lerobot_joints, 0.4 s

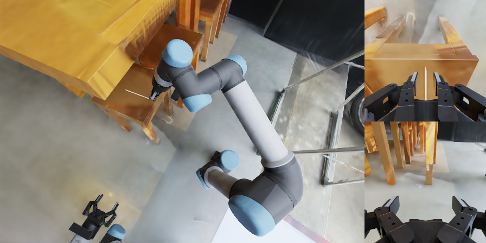R joints -185 -77 127 -168 -157 60, -472 -170 245, -10 93 -35, 99 10 0, 85. L joints -208 -107 86 -90 -77 -210, -462 338 525, -42 -4 -91, 9 -100 0, 26. Camera -187 79 1071, -18 34 -92, 88 47 0
{"right_j1.pos": -185.4, "right_j2.pos": -76.8, "right_j3.pos": 126.6, "right_j4.pos": -168.0, "right_j5.pos": -156.9, "right_j6.pos": 59.9, "right_grip.pos": 100, "left_j1.pos": -208.0, "left_j2.pos": -107.1, "left_j3.pos": 86.4, "left_j4.pos": -90.4, "left_j5.pos": -76.7, "left_j6.pos": -210.4, "left_grip.pos": 30}

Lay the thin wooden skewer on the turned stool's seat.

{"right_j1.pos": -185.4, "right_j2.pos": -76.8, "right_j3.pos": 126.6, "right_j4.pos": -168.0, "right_j5.pos": -156.9, "right_j6.pos": 59.9, "right_grip.pos": 100, "left_j1.pos": -215.3, "left_j2.pos": -114.6, "left_j3.pos": 87.0, "left_j4.pos": -81.9, "left_j5.pos": -74.1, "left_j6.pos": -217.5, "left_grip.pos": 31}
